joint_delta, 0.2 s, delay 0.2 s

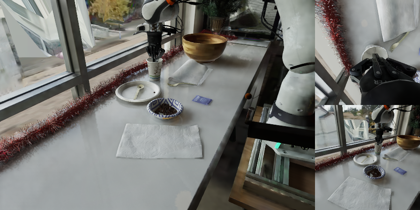R joints -20 34 2 -93 -1 125 -89, 649 -212 98, -3 1 -100, -96 29 3, 7. Camera 103 737 489, 42 -75 -51, -87 -49 0

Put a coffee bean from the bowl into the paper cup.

R499502500494500523499493
